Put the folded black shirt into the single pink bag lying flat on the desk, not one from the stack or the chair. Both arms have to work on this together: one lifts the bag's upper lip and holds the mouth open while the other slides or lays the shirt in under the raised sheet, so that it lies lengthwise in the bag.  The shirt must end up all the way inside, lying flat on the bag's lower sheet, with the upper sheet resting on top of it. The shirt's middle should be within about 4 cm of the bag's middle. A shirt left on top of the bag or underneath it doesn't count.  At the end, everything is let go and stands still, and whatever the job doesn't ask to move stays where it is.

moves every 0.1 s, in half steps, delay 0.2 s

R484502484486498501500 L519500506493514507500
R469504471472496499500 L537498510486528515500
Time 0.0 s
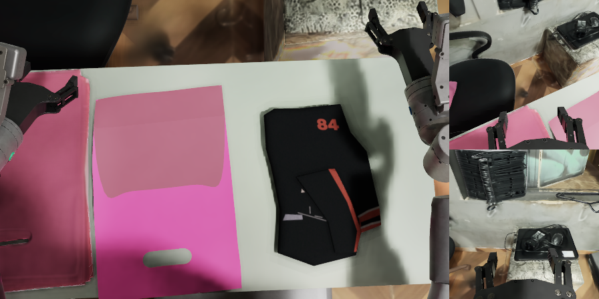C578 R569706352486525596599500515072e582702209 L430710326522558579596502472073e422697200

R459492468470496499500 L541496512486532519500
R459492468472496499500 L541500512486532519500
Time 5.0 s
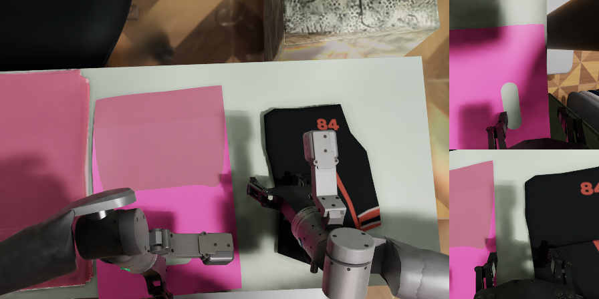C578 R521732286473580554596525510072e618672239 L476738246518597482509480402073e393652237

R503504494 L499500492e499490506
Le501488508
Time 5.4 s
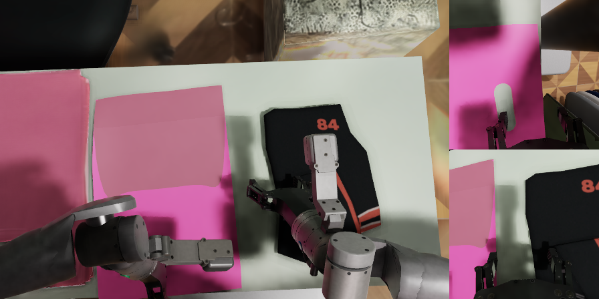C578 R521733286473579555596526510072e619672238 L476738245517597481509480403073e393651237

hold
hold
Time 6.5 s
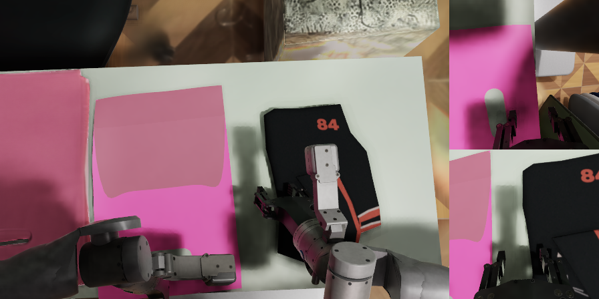C578 R522736283472579555596526511045e620673236 L477742240518597485510483402042e393651238

R502508498 L496502498504502500500
R500508500500500500489 L501504494502500500492
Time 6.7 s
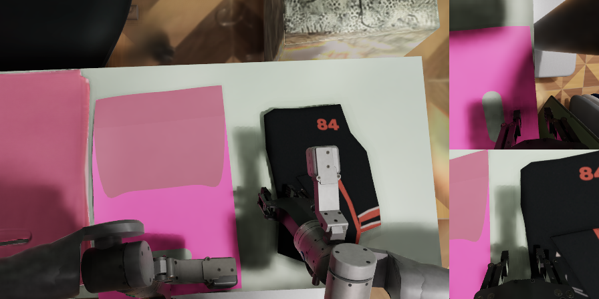C578 R522737283473579555596526510039e620673236 L477743240518598487509485402034e394649240

R502512500500500498490 L498508498502500500493
R502512500498500498480 L498510496502500500483
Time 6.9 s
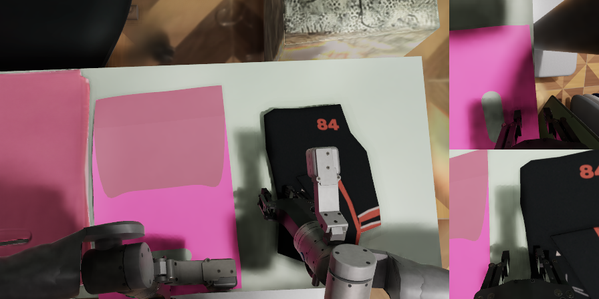C578 R522737283473579555596527510034e620673236 L477744240517598487509486401031e394648241

R500510500498500500484 L498510498500500500487e507488515
R498508498500500500477 L499510494498500500478e508484519
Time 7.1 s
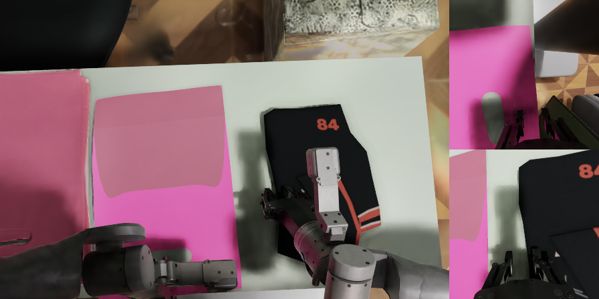C578 R523738283473579555596526510023e620673236 L477744240518598489509487401022e394647242

R500508498500500500484 L494510499500500502484
R500508498498500500491 L496506500500500502494
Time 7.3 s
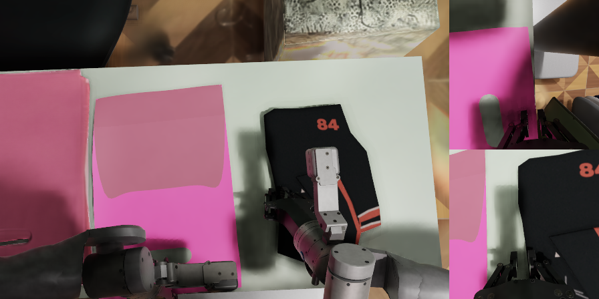C578 R523739283473579555596526510012e619673236 L478745240519598488509486401011e395647243

R500506500498500500492 L496506500500500502494
R500504500500500500492 L496506500500500502494
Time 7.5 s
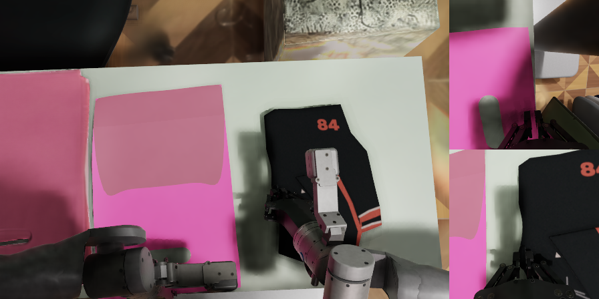C578 R522739283473579555596526510009e619674235 L478745240518598488509486401007e395646244

L496506500e505490511
L496506500e503490508
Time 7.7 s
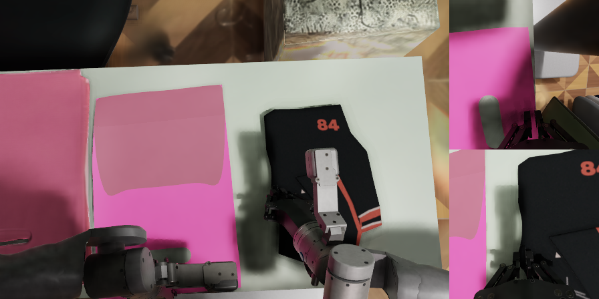C578 R522740283473579555596526510009e619674235 L478745240518598488508487401007e395646244

L494506501
L494506501
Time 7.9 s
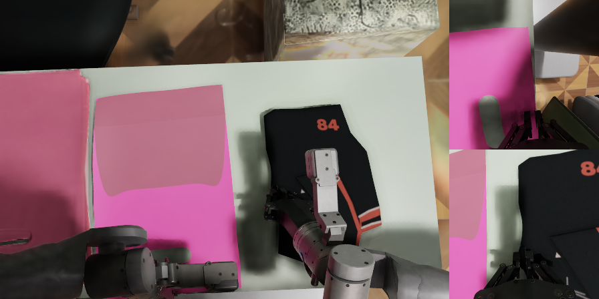C578 R522740283473579555596526510009e619674235 L478745240518598488508487401007e396645245

L494506499
L494506499
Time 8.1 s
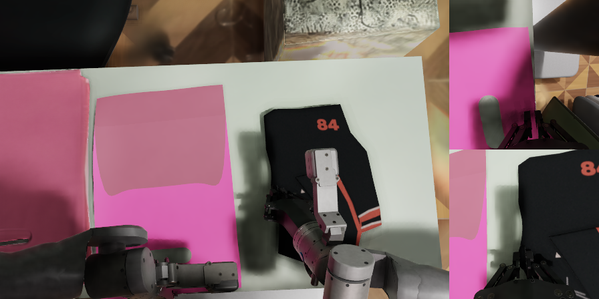C578 R522740283473579555596526510009e619674235 L478745240518598488508486401007e396645245

L494506501
L494506501
L494506499
L494506499
L494506501
L494506501
R500492500500500504492 L496476504492500501494
R500484498499500510492 L499446506482500500494
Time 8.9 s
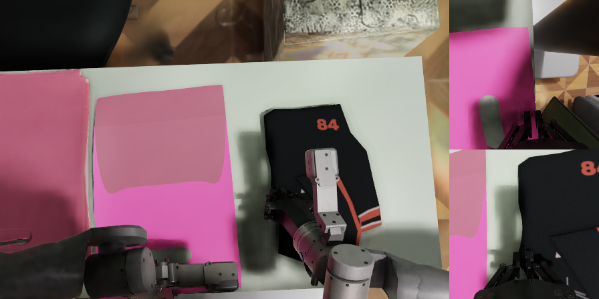C578 R522740283473579555596526510009e619674235 L478745240518598488508486401007e396645245

R500486500499500508492 L502454516490498499494
R498482502499500510492 L500452520494498499494
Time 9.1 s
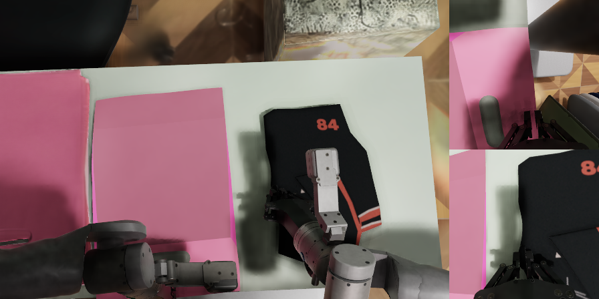C578 R522739282471578555595528510009e620673235 L477742238518597482508480402007e396643245

R494476501499500514492 L497438510488500499494e498448504
R498480502501500508492 L500456516e503452508
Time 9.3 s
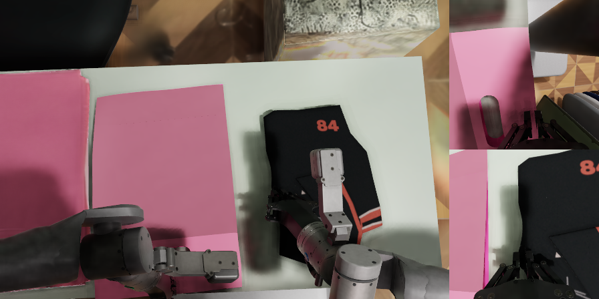C578 R522738282468578554594532510009e622671234 L477736239518596477509475404007e395638246

R496482502501500508492 L496458518500500500494
R494478501501500512492 L497440512496500502494
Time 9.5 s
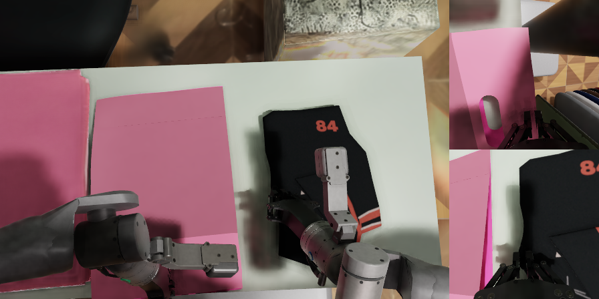C578 R522737282466577553593535509009e623670233 L478730241519595475508473404007e395634246

R496480502501500510492 L498448516
R496480502501500510492 L498448522
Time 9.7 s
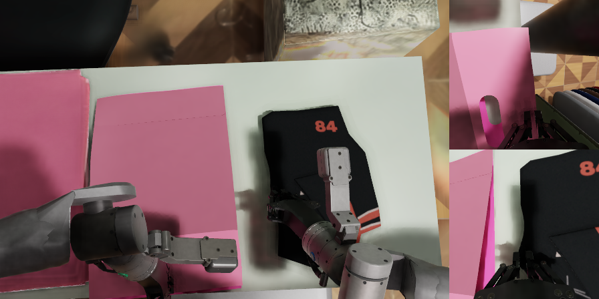C578 R522736282463576553592538509009e624669232 L478724242519594472509470405007e395630246

R494478499501500512492 L496438522e509428493
R496480502501500510492 L496452520e509434493
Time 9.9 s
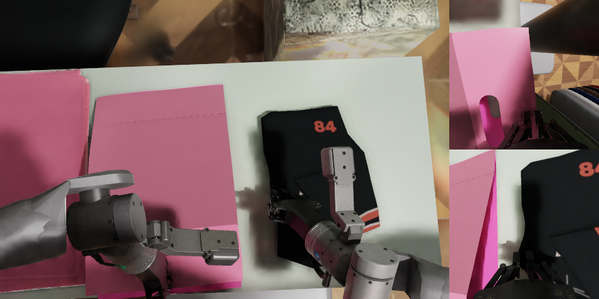C578 R522735281460575553591541509009e626668231 L478719243519594471508469405007e396624246

R494480499499500510492 L493454525502500500494
R492478499501500512492 L493442525494500499494
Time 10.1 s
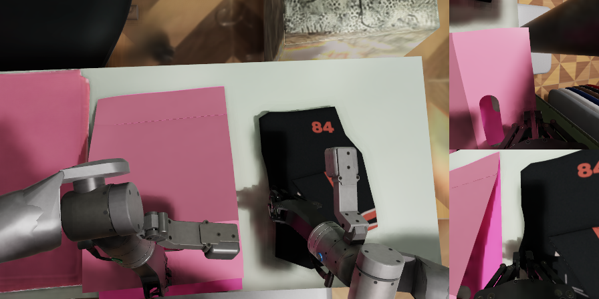C578 R522734281458574553589544509009e627667230 L478714246519594472508470405007e397618245

R494480501501500510492 L494450534
R496482500501500508492 L498450540498498500494
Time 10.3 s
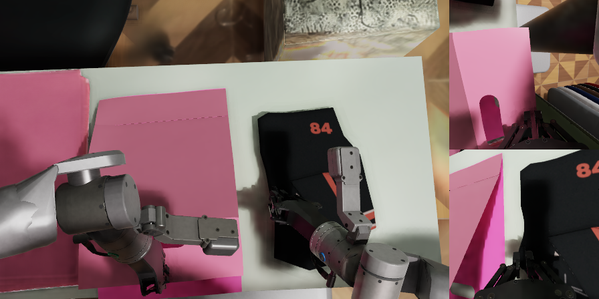C578 R521733281456573552588547509009e627666230 L477710246519593469508467406007e397615245

R494480501501500510492 L496444542494500499494
R492482499501500510492 L497444548494498499494
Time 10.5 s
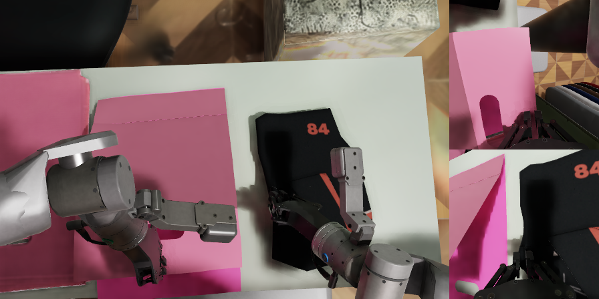C578 R521732281454572552587549509009e628665229 L477704249520592467508465407007e397612244

R494482501501500510492 L497446550494498499494
R492482499501500512492 L495446552494500501494
